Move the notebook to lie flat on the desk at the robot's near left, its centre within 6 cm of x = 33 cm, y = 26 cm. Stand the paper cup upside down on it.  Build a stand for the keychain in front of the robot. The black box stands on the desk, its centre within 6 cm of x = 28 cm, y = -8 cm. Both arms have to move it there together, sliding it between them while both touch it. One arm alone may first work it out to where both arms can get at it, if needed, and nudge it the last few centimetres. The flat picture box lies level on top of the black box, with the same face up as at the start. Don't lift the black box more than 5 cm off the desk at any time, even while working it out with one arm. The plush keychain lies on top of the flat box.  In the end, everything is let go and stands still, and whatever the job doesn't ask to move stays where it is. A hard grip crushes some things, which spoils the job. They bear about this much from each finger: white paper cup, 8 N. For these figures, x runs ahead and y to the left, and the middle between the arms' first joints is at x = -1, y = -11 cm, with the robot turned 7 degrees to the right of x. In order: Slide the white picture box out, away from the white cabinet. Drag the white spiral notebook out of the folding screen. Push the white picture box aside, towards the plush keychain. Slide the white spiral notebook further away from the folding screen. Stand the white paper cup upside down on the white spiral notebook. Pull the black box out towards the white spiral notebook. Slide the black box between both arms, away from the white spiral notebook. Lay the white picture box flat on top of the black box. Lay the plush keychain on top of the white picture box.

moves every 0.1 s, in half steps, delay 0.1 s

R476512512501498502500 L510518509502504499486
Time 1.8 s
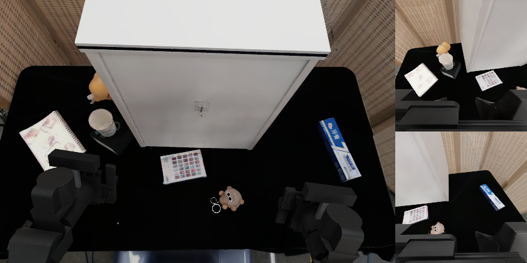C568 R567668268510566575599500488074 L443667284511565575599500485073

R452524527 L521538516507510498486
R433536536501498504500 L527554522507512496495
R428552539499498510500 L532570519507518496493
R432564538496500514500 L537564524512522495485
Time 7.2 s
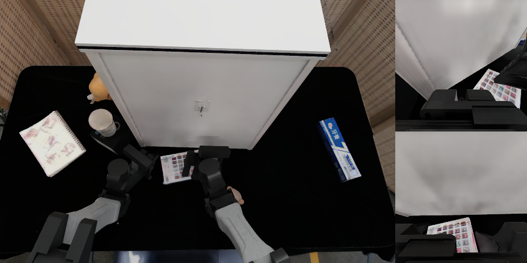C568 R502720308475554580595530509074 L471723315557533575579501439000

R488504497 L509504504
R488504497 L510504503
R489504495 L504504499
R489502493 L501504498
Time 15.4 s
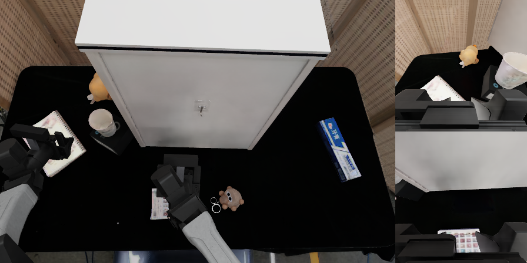C568 R488709286492581559600509501074 L391705326511545588599498489052

R495518511484494492500 L438536533481454493500
R495518511486494492500 L447538530483462494500
R495522513484494492500 L442540531483460494509
R495524511482494489500 L440542532482456491509
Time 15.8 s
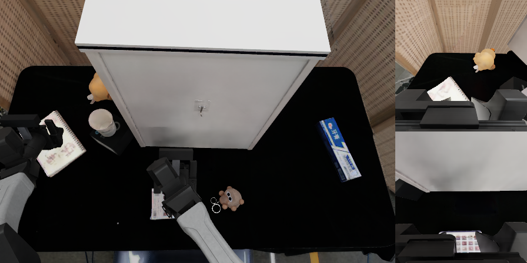C568 R487710288493584554600507503074 L382705332496548588600498506055

R495522513486496490500 L447542530484462492506
R495524511486496490500 L442546531484460492500
R493526511484494490500 L439550528484458492500
R490526514484494492500 L443550529484460492500
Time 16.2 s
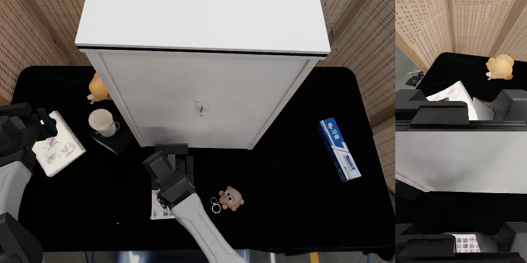C568 R485711290495587549600503505074 L372705339482550585597498523061

R496534509487496493500 L439556530483460494512
R504542499491498496500 L437560527484460492512
R507546496493500496500 L435562529483462494507
R506548500495500497500 L431568526484464492500
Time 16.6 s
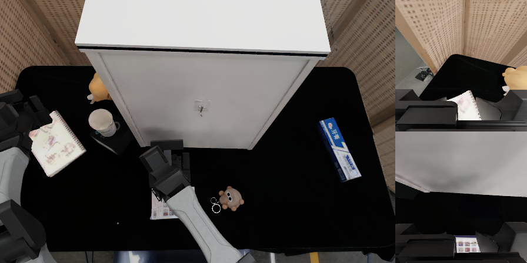C568 R484714291496589546600501507074 L362706348468551580592498538074

R503546505 L431570519484466492500
R500544508 L432572513484468492500
R500542508 L451570500484474492500
R500544508 L476582488482482489500
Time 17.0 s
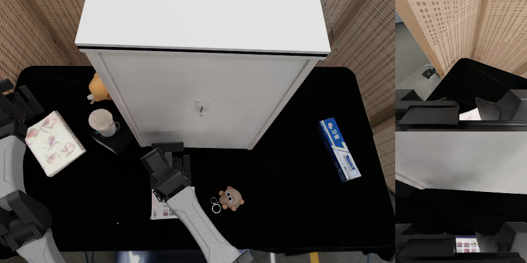C568 R484717290496589545600501507074 L351708354458551575587499550073

R500542508 L497592481480488489500
R500540508 L504590485482492489500
R500540506 L505586487484494490500
R500538508 L506576491486494490500
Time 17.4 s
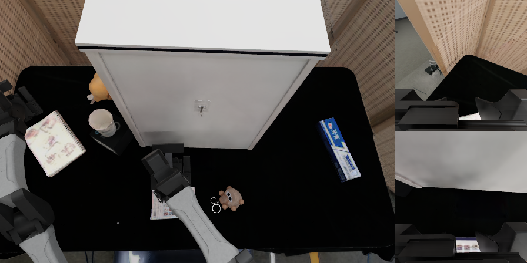C568 R484719290496589545600501507074 L350714353457556571585499552073

R500538508 L504566493489494493500
R500534506 L503556495491494494500
R503532505 L504556493491494494500
R503530505 L504560493491494494500
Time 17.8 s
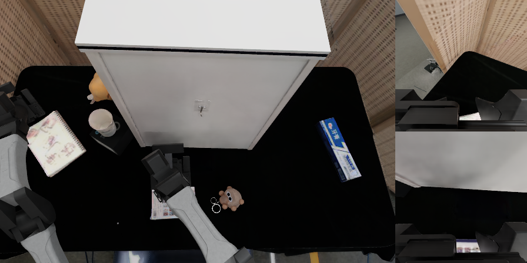C568 R484720291496589545600501507074 L350716353458557570585499552073

R502526507 L504560493491494494500
R500526506 L504562493491494494500
R500526506 L504560493493494496500
R503522505 L504556493493494496500
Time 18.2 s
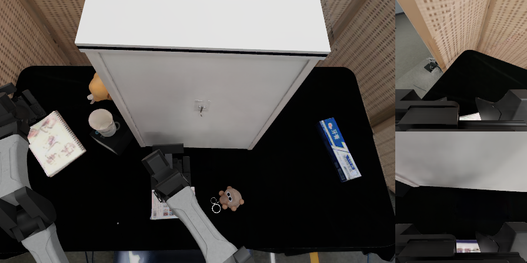C568 R484722291496589545600501507074 L350718353458558570585499552073

R501512504 L504552493493496496500
R501500504 L504550493495496497500
R497496503 L506550493495496497500
R498496501 L506550493493496496500
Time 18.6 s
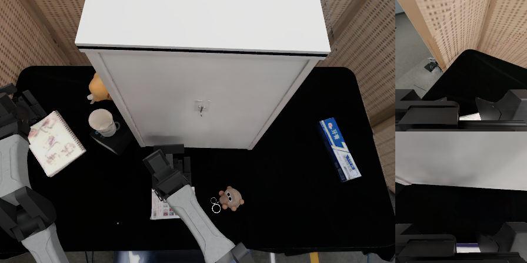C568 R484724291497590544600500507074 L350720352458558569585499553073

R498496501 L503540497495496497500
L502532499
L502528499
L502514501
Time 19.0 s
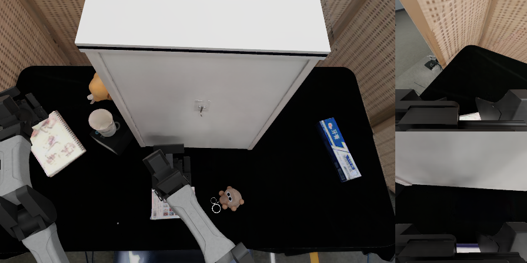C568 R484724291497590544600500507074 L350724351458561567584499554073

L499506502
L499506502
L499504502
L500504500
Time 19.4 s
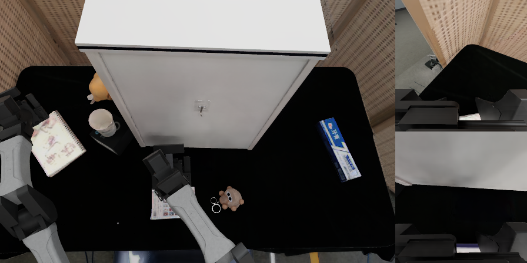C568 R484724291497590544600500507074 L350724352457560567584499555073

L501504498
L501504498
L502504499
L502504499
L502504499
L501504498
L501504498
L502504499
L502504499
R501500498 L503508495
R501500496 L506512491497500497500
R502502494 L512514487495500497500
R500502492 L518514480493500494500
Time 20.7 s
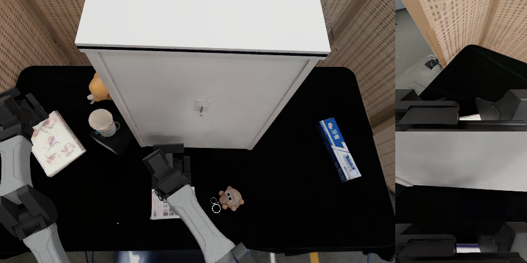C568 R484724291496589545600501507074 L349724352457560567584499555073

R501502488 L522514471489500493500
R504504486498500499500 L530514462486502492500
R505504483 L538514456482504489500
R503500482498500501500 L546516450478506488500
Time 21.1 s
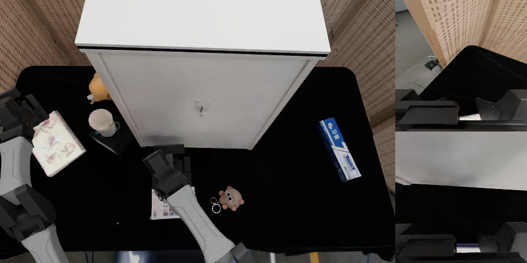C568 R484725291497590544600500507074 L350724351456559568584499555073

R502496478498500501500 L552516450477508486500
R501494473 L557516449477510486500
R502494468496498501500 L559516447476512488500
R499494463494496500500 L563516448474514487500
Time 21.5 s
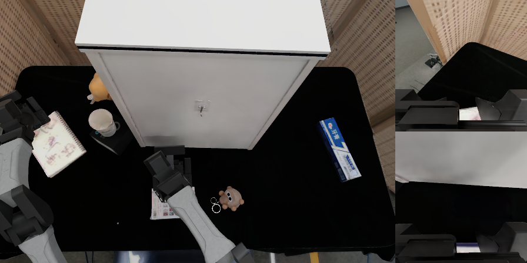C568 R485725290497590544600500507074 L352724347458562566584498555073

R498494460492496500500 L565518449474518487500
R499494456492496500500 L567520449474518487500
R499492454492496500500 L572520446474520487500
R500492452492496500500 L572520444474520487500
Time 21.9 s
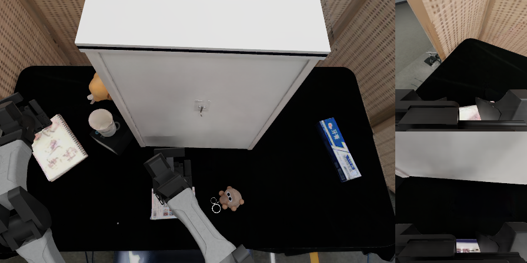C568 R485725287496591542600500508074 L356724344460564565585499553073

R500494451492496498500 L572522444474520487500
R500496451492496498500 L572524444474520487500
R501496449492496498500 L570524446474520487500
R502498451490498499500 L565526447474518487500
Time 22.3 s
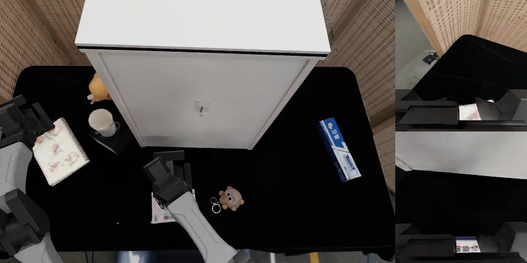C568 R485724284496591541600500510074 L360723340464567565587499549073

R503498449490498499500 L563524450476518488500
R503500449490500499500 L560522452476516488500
R504502445490500499500 L558522453476516488500
R504502445490500499500 L555524454476514488500
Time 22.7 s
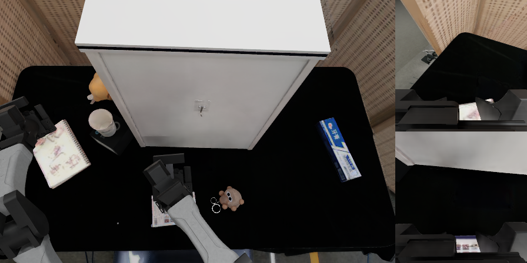C568 R485724281496591541599500510074 L362723339466568565588499547073

R504504443488502499500 L553524456476514488500
R504504445488504499500 L553524456478514488500
R504504445488504499500 L542512467476514488500
R507506442488504497500 L530498479476514488500
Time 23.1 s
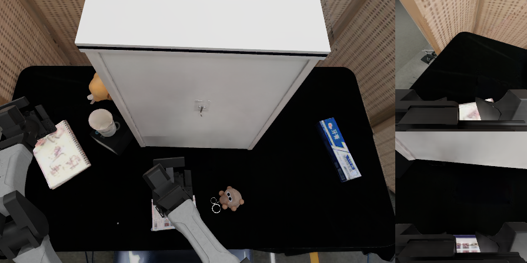C568 R485723278495592540600501510074 L362723338467569565589499546073

R507508440488506497500 L519494490474512487500
R510508438488506497500 L505492505482510491500
R510510447488506497500 L504492501487508495500
R510510447488506497500 L503494497489506495500
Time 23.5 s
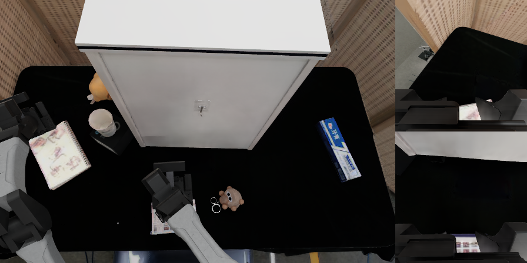C568 R485723275496592539600501508074 L362722340471575560590499544073

R512510447486506496500 L501492496489506495500
R513510441486508496500 L499490502493504496500
R514512438486508496500 L504490499495504497500
R515512436486510496500 L510494492495504497500
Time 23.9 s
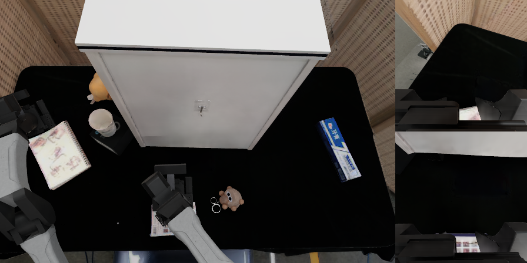C568 R486723272496592539600502505074 L362724341473578557590500543073

R514512438486510496500 L508496494497504497500
R513512443486508496500 L504494499
R512512445486508496500 L504494499
R513514443486508496500 L506496500
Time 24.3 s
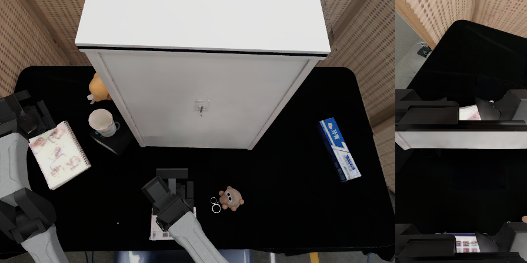C568 R486722270497592539600502502074 L362725340474579555590500543073

R515514444486508496500 L506496500
R515514444486506496500 L506496500
R513514450487504495500 L506496500
R512514454487504495500 L504496499
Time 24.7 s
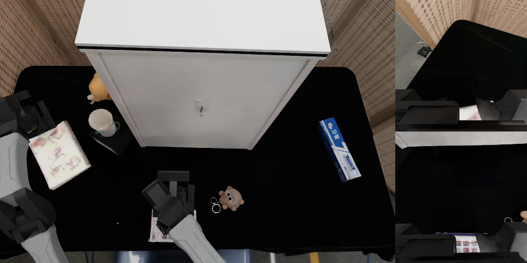C568 R486722268498592539600503500074 L362725340474579555590500543073

R512514455487502495500 L504496499
R512514455487502495500 L504496499
R512514455487502495500 L506496500
R511514459487500495500 L504496499
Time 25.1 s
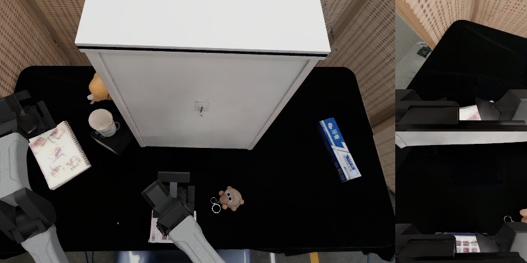C568 R487722267498592539600503499074 L362725340474579556591500542073

R510514468489500495500 L504498499
R508514475491500496500 L502498499
R509512482491498496500 L502498499
R508512484493498496500 L502498499
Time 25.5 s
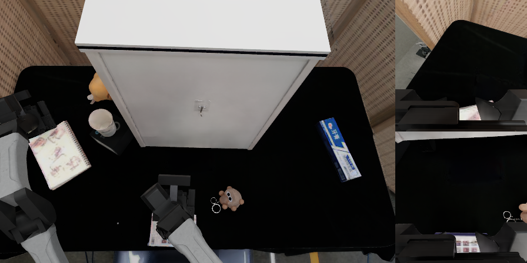C568 R487722264499593537600502497074 L362725340475579556591499541073

R508512486493498496500 L503498497
R508512486493498496500 L501498496
R507512487493498496500 L501496496
R507512487493498496500 L499496496
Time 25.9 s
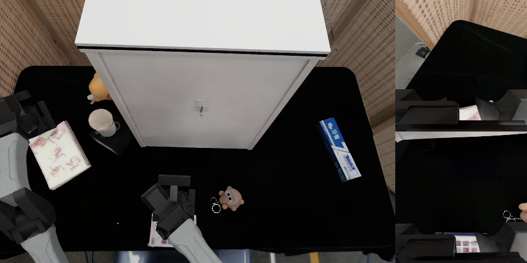C568 R487722264499593537600502497074 L362725340475579556591499541073

R507512487493498496500 L499496496
R507512487493498496500 L499496496
R507512487493498496500 L501496496
R507512487493498496500 L501498496
R507512487493498496500 L501498496
R507512487493498496500 L499498496
R508508494493498496494 L502506492
R508506502493498496494 L504512491494498498500
R508496510495498497500 L508514486494500498500
R497480536 L512512485492500498500
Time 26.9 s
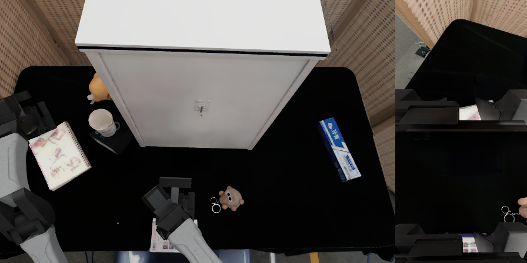C568 R489724259502596528600498498068 L363725339476579556591499541073

R488450555513498505500 L518514478491502496500
R485426566519500507500 L524514473489504495500
R469422564521486507500 L529514468487504495500
R455428561519472507500 L531514467486506496500
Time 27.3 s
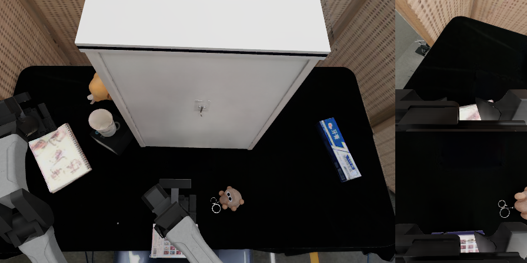C568 R490721257504597522600496500068 L364724337476581554591499542073

R449440555517460505500 L535514468486506496500
R446454548515452504500 L537514468486508496500
R448466540514450504500 L539512471488510497500
R453470539514448504500 L539512471488512497500
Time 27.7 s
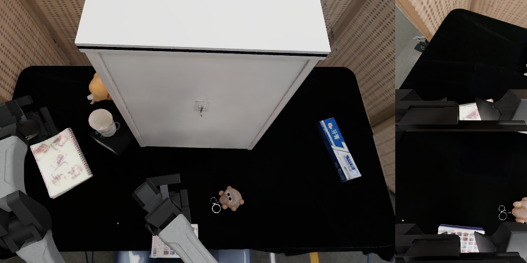C568 R485714256501598519598495521068 L368724332479584551591499540073

R453472546515448504493 L537512470488512497500
R451472547519448507493 L536512472488512497500
R448474549518448509500 L536512472488512497500
R448476549518448509500 L539512471489510495500
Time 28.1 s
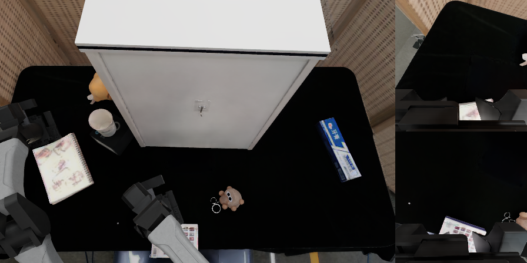C568 R482713253500599514591494542060 L371723328481586548593500538073

R446478550518446511500 L539514469489508495500
R446480550518446511500 L540516467489508495500
R446482548518446511500 L538516466489506495500
R446484550519446513500 L538516466489506495500
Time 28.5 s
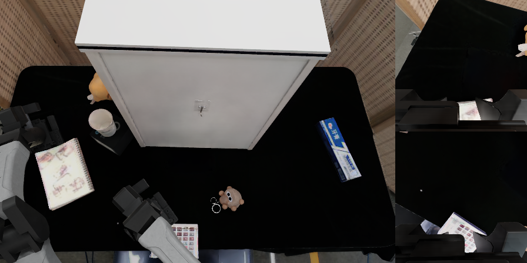C568 R478713251498600508575496566062 L375723322483588545593500536073

R444484549519446513500 L538518464487504495500
R444486549519446515500 L539518463487504495500
R441486551519446515491 L537518462487504495500
R440488548518446517491 L537518460486504496500
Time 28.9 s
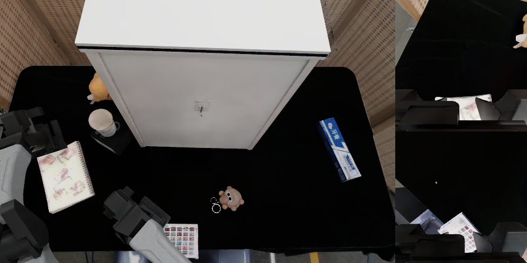C568 R475713249496600503556500583054 L379723317485590542593499536073

R438488548518446517500 L537518460488504497500
R436488547520446520500 L535518460488504497500
R432490546520446520500 L533518461490504497500
R431490544520446520500 L528518462492504498500
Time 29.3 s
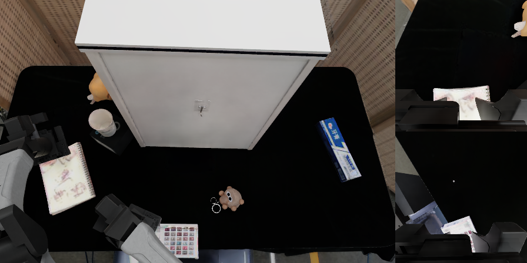C568 R471714246495600497533504594053 L383723311487591539594499535073

R422492544519446522500 L525518459
R419492541517446521500 L523518458
R432506546519462522500 L521518460
R445520552522476520500 L518518461
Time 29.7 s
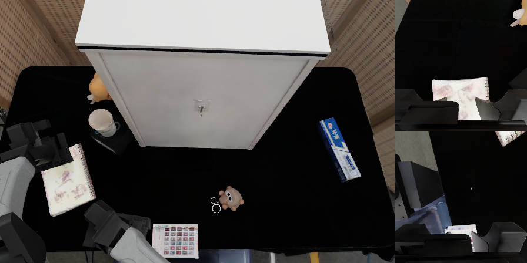C568 R465716244494600493509508599053 L387723304487592538594499535073

R461526556522488518500 L514518469
R459530564524494521500 L513518472
R454526567525496523500 L507502489
R451522568527498524500 L502484499
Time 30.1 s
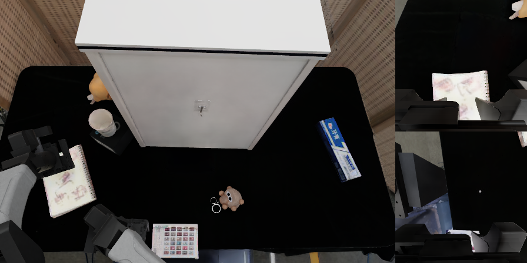C568 R466721243496599490504510599053 L388723300487592538594499534073

R451514568527498524500 L501472504
R451506568527500524500 L499462510
R451500568525500523500 L492454525507500504500
R452496566526500521500 L489450536513500507500
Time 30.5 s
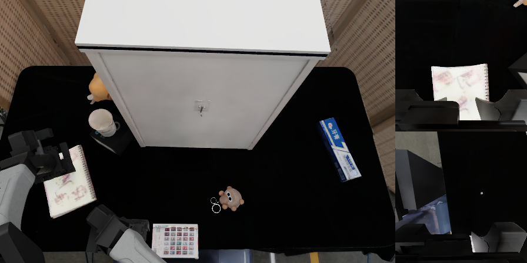C568 R465724243495599491504509599053 L390721296490595530594498534073

R454496565526500521500 L486452538514500508500
R454496565526500521500 L486450540516500508500
R454498565526500521500 L487448542518502509500
R459498562524500519500 L487446544518502509500
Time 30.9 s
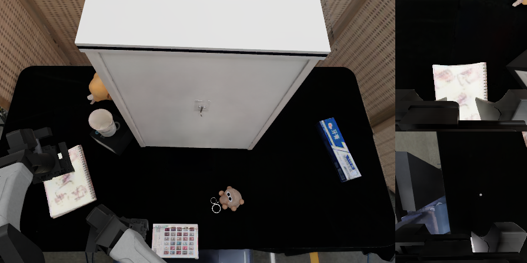C568 R464724244492599492503508600053 L390719295491595529594498534073

R462496552521500516500 L486446546518502509500
R468496545517500515500 L486452546518502509500
R468494543517500515500 L487460544518502509500
R471492542515500514500 L487466542519502507500
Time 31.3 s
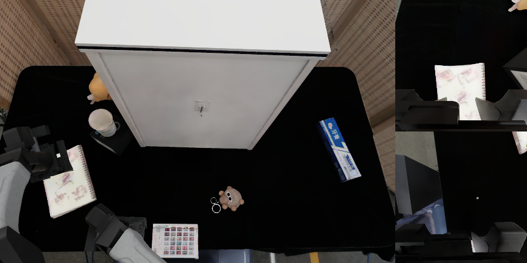C568 R463725246491599495503505600053 L390717296491595529594498534073

R472492538515500514500 L487468542518502509500
R480492530512502511500 L487468544518502509500
R489498518507500506500 L485468544518500509500
R497498505 L485468542518500509500
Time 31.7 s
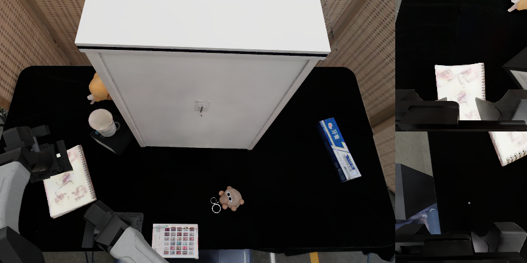C568 R459724250485599501503499600053 L390716297491595530594498534073

L489476534515500506500
R501498496 L492486523511500505500
R501498496 L495498511
R501498496 L499504502
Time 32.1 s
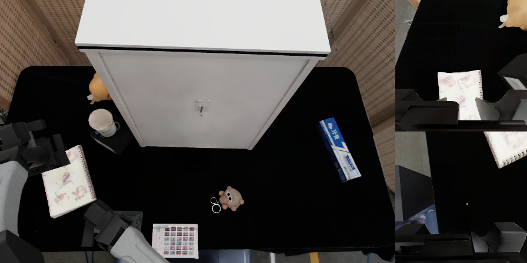C568 R459724251485599502502499600053 L389712301488592537594499534073

R501498496 L501506496
R501498496 L502508494
R501498496 L502508492
R501498496 L502508492
L502508492
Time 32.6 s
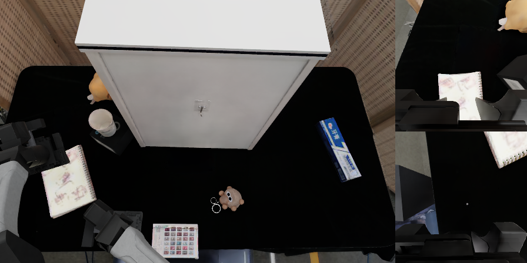C568 R459724251485599501502499600053 L388712302488592538594499534073

L502506492
L502506494
L501502496
hold
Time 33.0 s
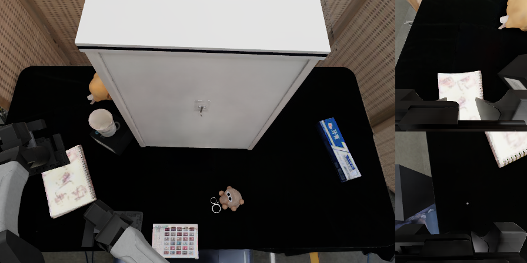C568 R459724251486599501502499600053 L388713301488592537594499534073

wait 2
R502498501 L496500507
L494498515498498499500
R504496493 L490498524
R506494485 L486498531497498497500
R512494476 L486510529493496496500
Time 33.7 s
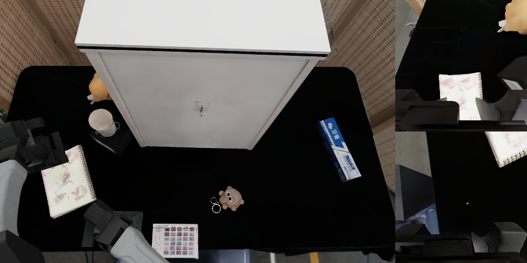C568 R459724250486599501502499600053 L387710304487591539594499534073

R514492471500498500500 L491522520489496495500
R510484470 L492526514487494493500
R508484469503496505500 L493524513487494493500
R507488473502498507500 L492522516489494493500
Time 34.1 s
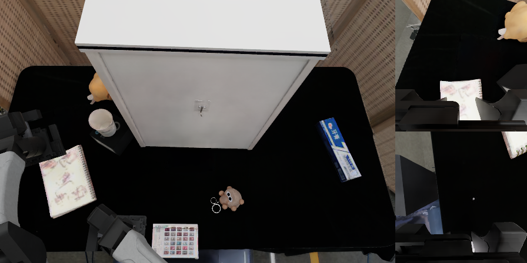C568 R463725246489599499501501600053 L385710309487591538594499535073

R504488476504498507500 L489520518489494495500
R499488487504500507500 L490522516489492495500
R496488493504500507500 L490526516487492495500
R497488497504500507500 L490528514487492493500
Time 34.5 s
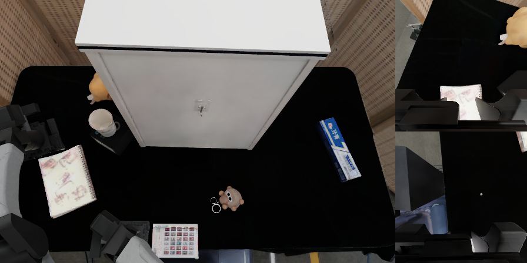C568 R465726244489599499500501600053 L383709314486592537593500536073

R503488497505500505500 L490530514487492493500
R512488495503500505500 L491530512487492493500
R518488494 L491532510487492493500
R526488494503496505500 L492534508487492495500
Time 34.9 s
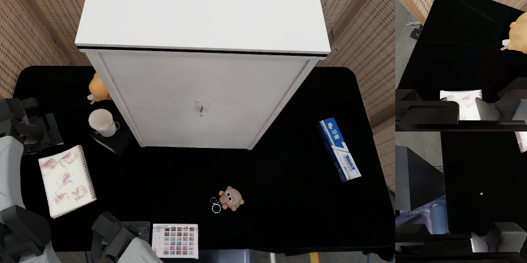C568 R466726243488599500500500600053 L381710318486592536593499538073

R530488495503494505500 L490538508487494495500
R532488496503492505500 L493544504487494495500
R535490501503492505500 L494548500487494495500
R539492502501492502500 L498554493489494493500
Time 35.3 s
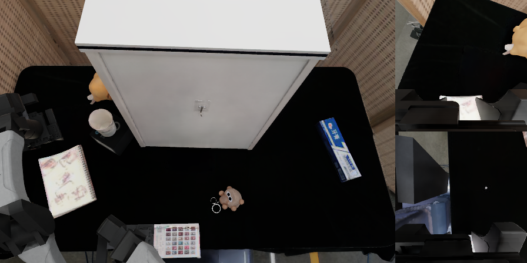C568 R470725241487599500496500600053 L380712321486593534592499539073

R541494502501492502500 L500558492489496493500
R543494503502494501500 L500560492491496496500
R545494501 L499564496493496496500
R547494502500496500500 L497566497495496497500
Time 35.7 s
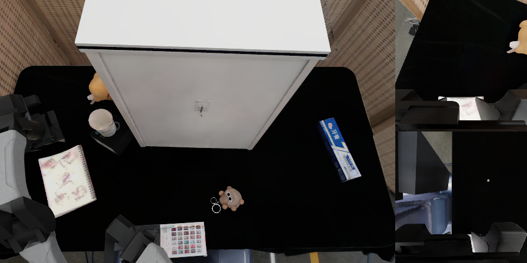C568 R475725241486599500493500600053 L380716320487594531592500540073

R545494501 L496560501497496497500
R547496502 L495550505
R547498502 L494544507
R549498502 L495542505
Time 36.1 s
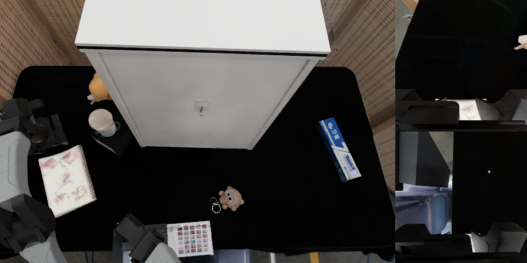C568 R480724242485599499492500600053 L380720320487594531592500540073

R551498503 L496544501
R551498503501502498500 L496542499
R549498502501504498500 L496538499
R547498504 L496534501
